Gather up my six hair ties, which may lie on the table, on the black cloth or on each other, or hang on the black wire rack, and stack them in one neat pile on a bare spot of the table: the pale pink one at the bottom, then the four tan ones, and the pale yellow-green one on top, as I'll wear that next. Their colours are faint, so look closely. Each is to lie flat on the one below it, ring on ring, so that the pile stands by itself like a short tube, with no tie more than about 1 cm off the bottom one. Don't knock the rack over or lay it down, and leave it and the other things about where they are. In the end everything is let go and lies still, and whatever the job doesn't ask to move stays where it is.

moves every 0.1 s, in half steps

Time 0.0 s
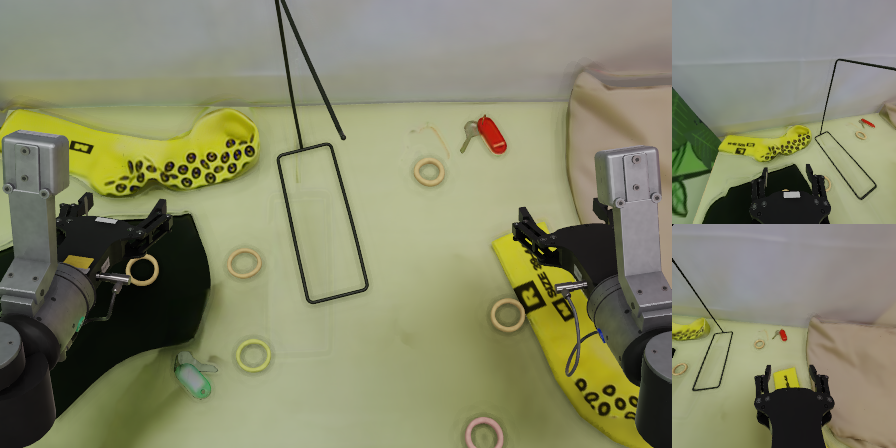C568 R558680328490559580599500513070e572671201 L446678328511559580599500487070e426669201

L504506491
L509510480
L517524459497498501495
L524532443496498500495
L523528451e497488451
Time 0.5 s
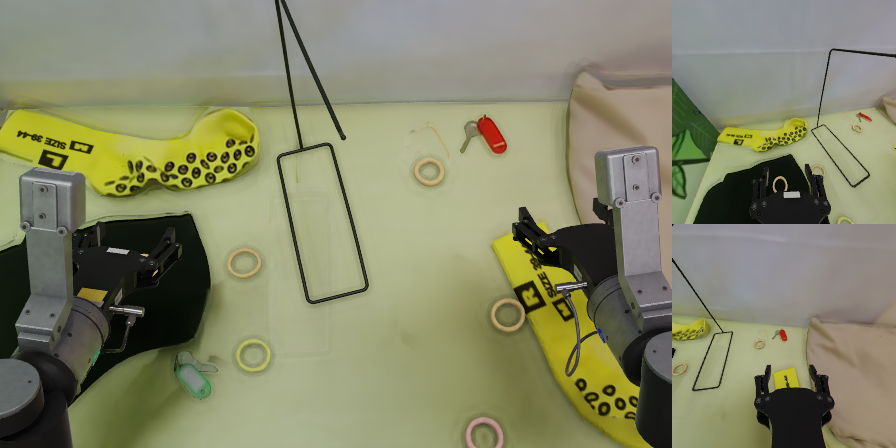C568 R558680328490559580599500513070e572671201 L448681322509559580599501488067e427668194

L521528450496500498494e492484451
L522532442496500500494
L525538435493500501500
L525536435496498500494
L525532441496498500495
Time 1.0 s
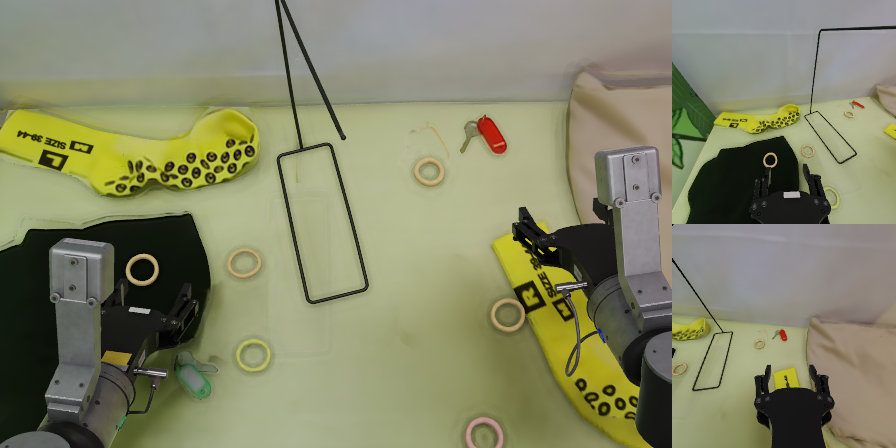C568 R558680328490559580599500513070e572671201 L454689307508562578599501489058e427663180

L522532447
L517520464
L513516469
L511514474498500499500
L510514476
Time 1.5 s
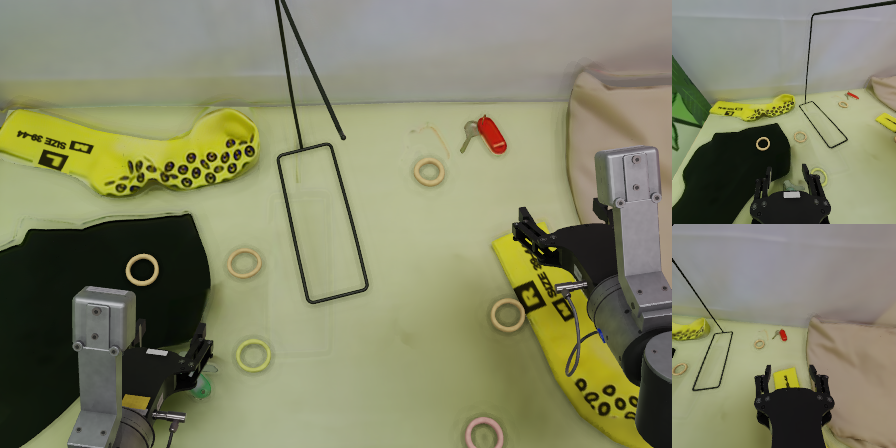C568 R558680328490559580599500513070e572671201 L457694299508563577599500490057e428659172

L506510481497500501500
L505508483
L505506487
L505506487
L505506487498498499500
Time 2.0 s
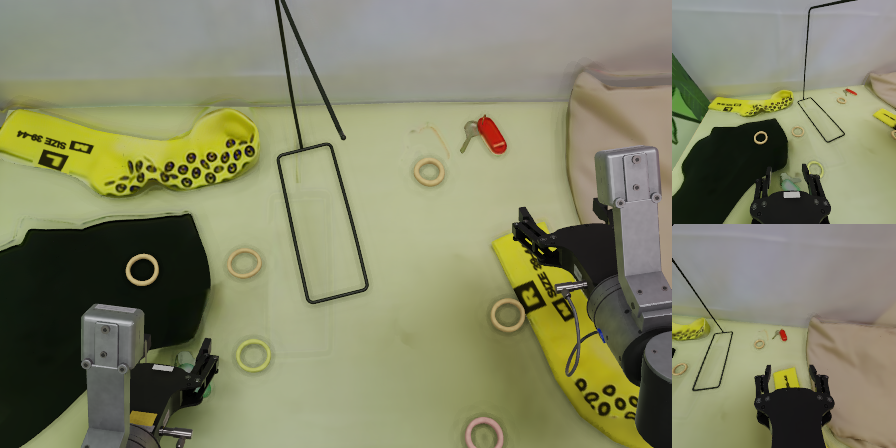C568 R558680328490559580599500513070e572671201 L459696295508564577599500490057e428657169

L505508487
L503504493e490496498
L502502496e488496502
hold
hold
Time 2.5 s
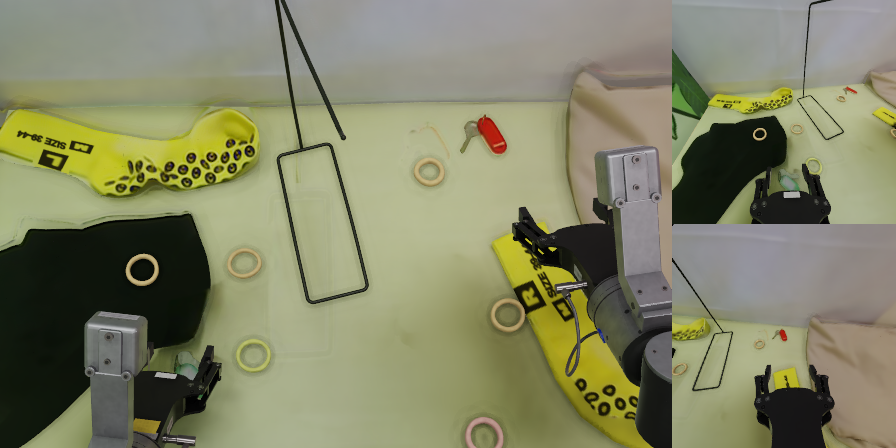C568 R558680328490559580599500513070e572671200 L459697294507564576600500490057e427656168

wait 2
R496504490
R493510480
R486520457498496499500
R477528441496494498500
R480526448
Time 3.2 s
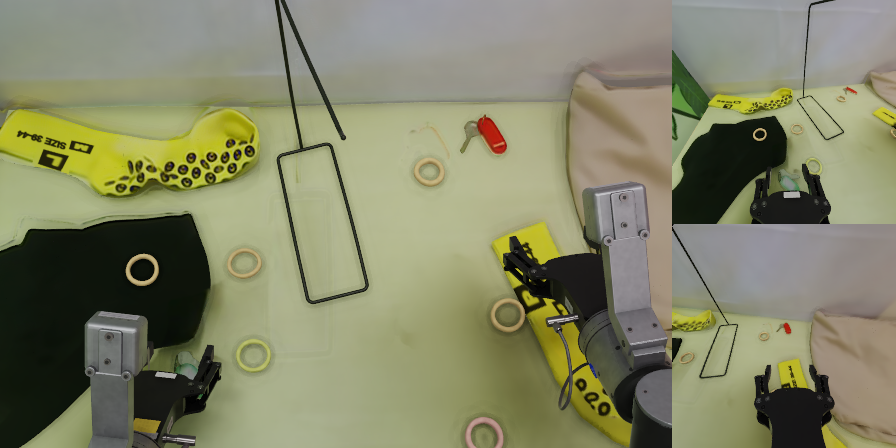C568 R555683320488560579599499515070e571669192 L459696294507564576600500490057e427656168

R481528447497496501493
R480528439497496501493
R477536432496496500500
R477534432496496500500
R476536429496496500500
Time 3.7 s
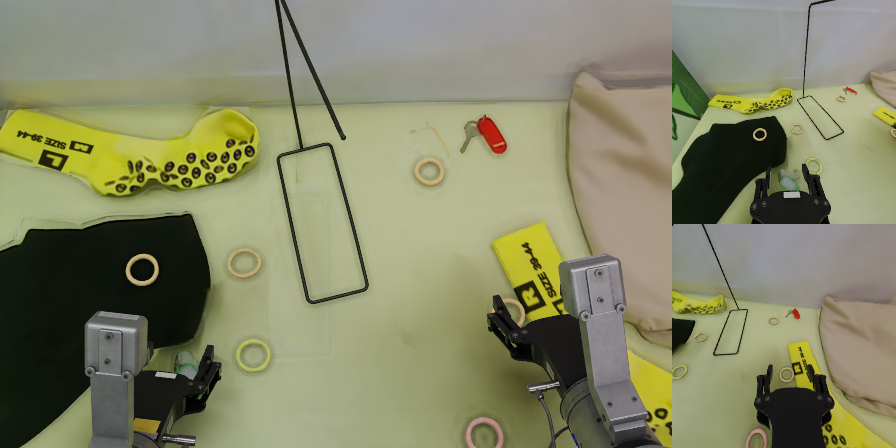C568 R550690306486560578598500518064e571663176 L459696294507564576600500490057e427656168

R477534432496496500500
R476536429494494500494e513454438
R476534429496494498494e515450439
R475534431496494498500
R476536429494496500500
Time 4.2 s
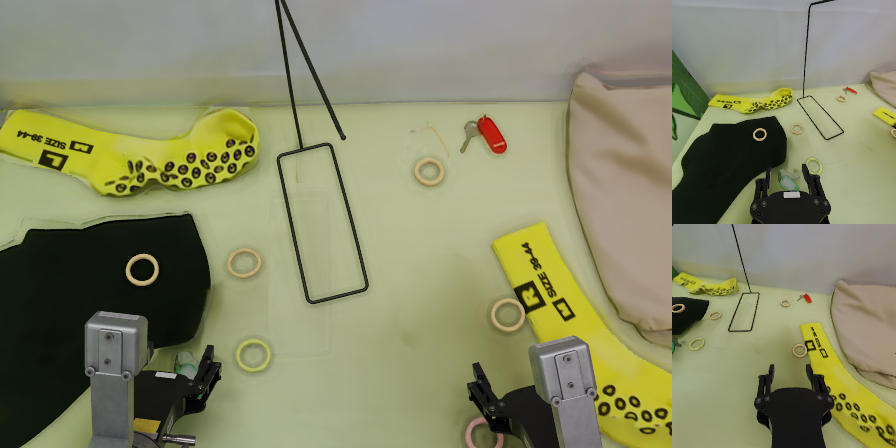C568 R545697290483562577597499522058e573652161 L459696294507564576600500490057e427656168

R480530435496496500500
R480526444
R487520460496498500500
R488518467496498500495
R492514473498498499495
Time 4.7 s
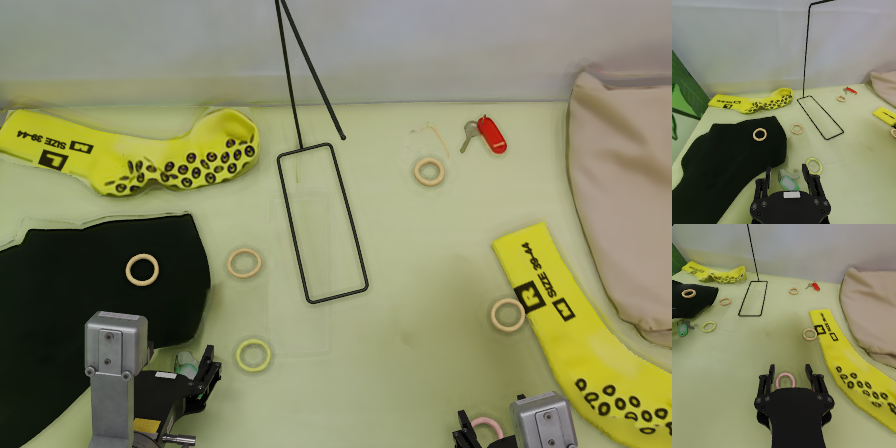C568 R541702280481563575597500524055e574644153 L459696294507564576600500490057e427656168

R491514475
R494512478
R494510482498498499500
R495508485
R495506487
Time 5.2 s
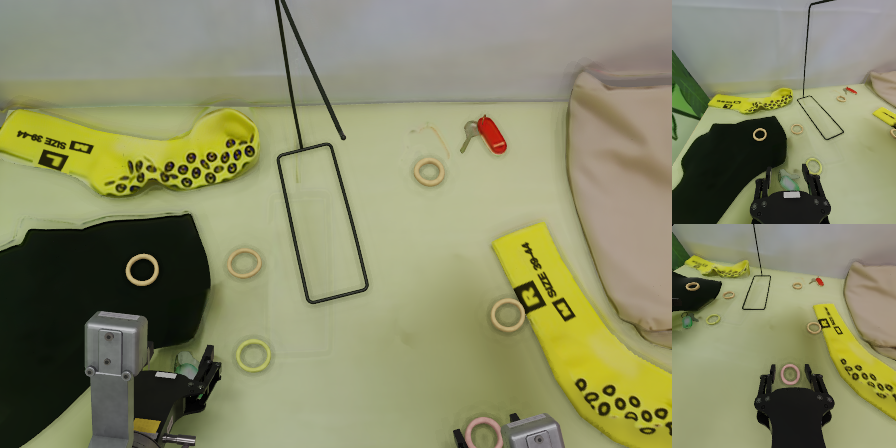C568 R540704276481564574597500525054e574640151 L459696294507564576600500490057e427656168

R494508484
R495508485
R498506490
R500502496
hold
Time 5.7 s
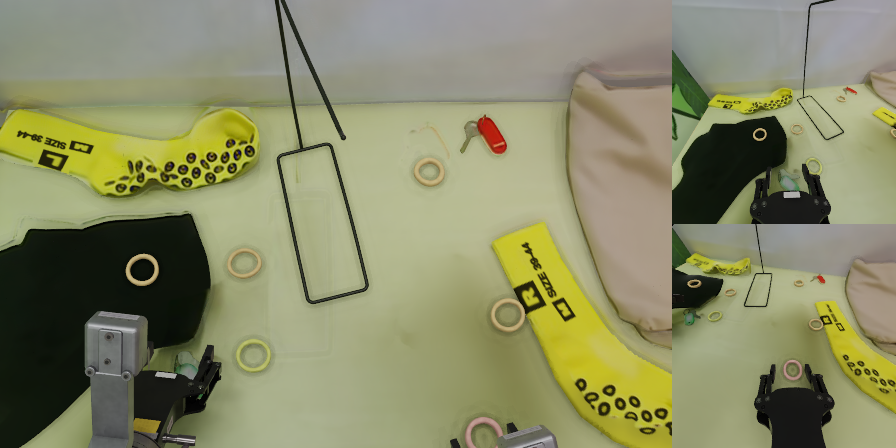C568 R539705274481564574597500526054e574639150 L459696294507564576600500490057e427656168

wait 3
R502510505
R505518509500498500500
R506524511
R510526513
R505524509
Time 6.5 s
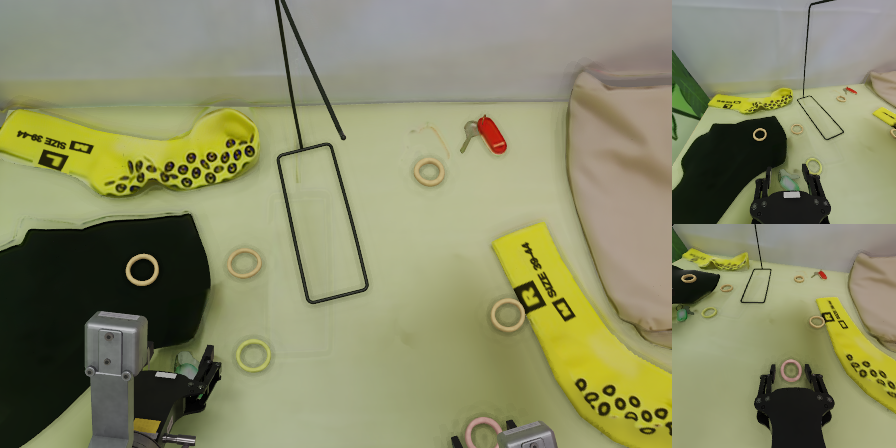C568 R540709275480564574596500526054e575641152 L459696294507564576600500490057e427656168

R503520503
R501510503499500502477
R499504502499500502477
R502502501500500500485
hold
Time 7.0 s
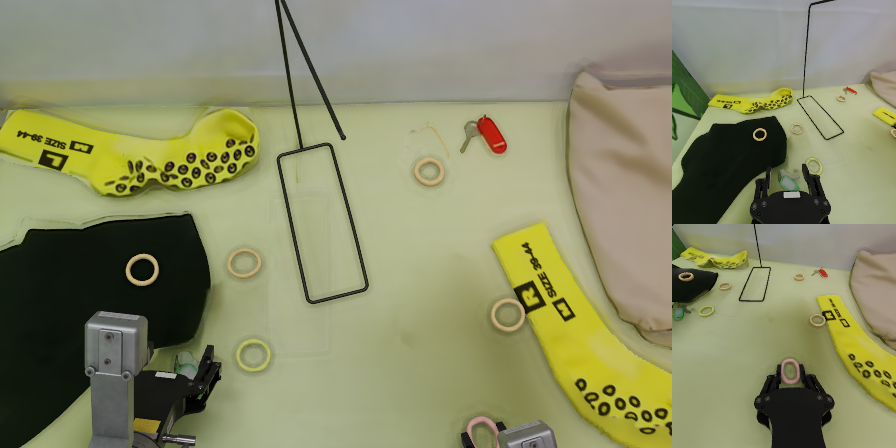C568 R540711275480564574596500526032e575642153 L459696294507564576600500490057e427656168

hold
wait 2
R500488500
R500476500
R486462518500498500500
R473456534500496500500
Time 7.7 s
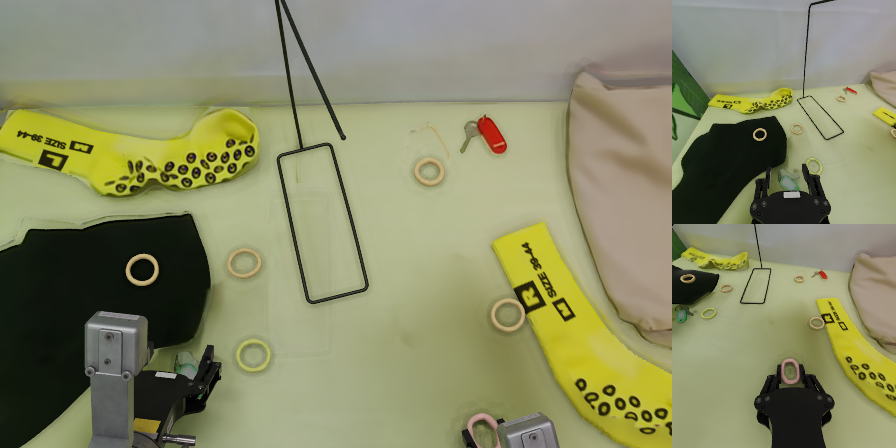C568 R539707277480566573596500527031e574644154 L459696294507564576600500490057e427656168

R457458556502494501500
R452470562504492502500
R449474565504492502500
R468482541
R466488544504496502500
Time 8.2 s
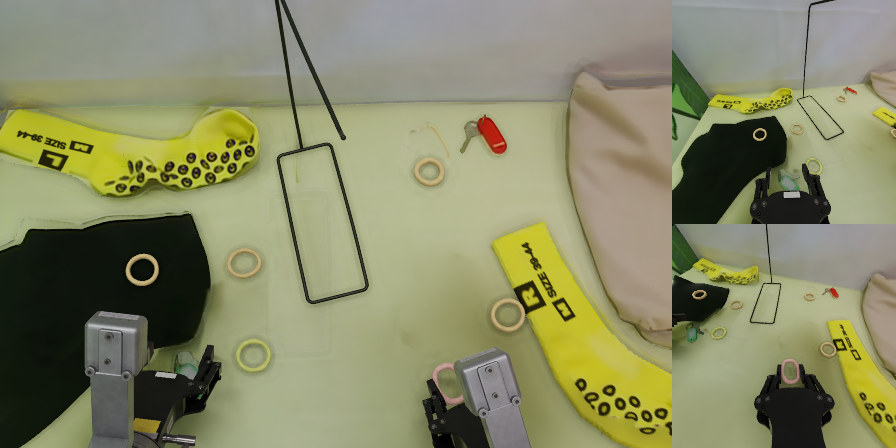C568 R530702289476565572595500532031e572656165 L459696294507564576600500490057e427656168

R461500547502494501500
R457498551501494503500
R469496539502496501500
R476498531502496501500
R478502526
